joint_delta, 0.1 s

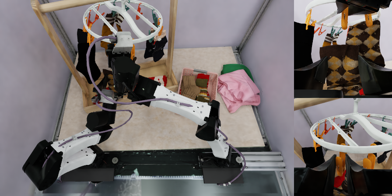R joints 70 119 129 3 58 0, 335 155 459, 98 19 9, 20 -96 -20, 22. L joints -40 57 16 78 -23 21, 287 176 344, 82 -16 54, -15 -99 -6, 69. Camera -158 16 955, 48 4 -88, 0 -100 -4

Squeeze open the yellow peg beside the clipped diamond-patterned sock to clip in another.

R500499500498500501496 L521520535485532473490
